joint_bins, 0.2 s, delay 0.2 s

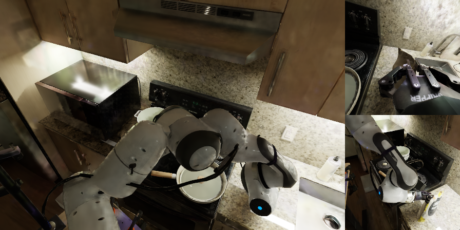R joints -20 46 -15 -101 129 137 24, 687 -351 246, 89 1 -46, 13 -96 23, 21. Camera -57 -325 1097, 60 47 -65, 62 -78 0

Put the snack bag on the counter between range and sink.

117 134 129 122 131 103 120 0
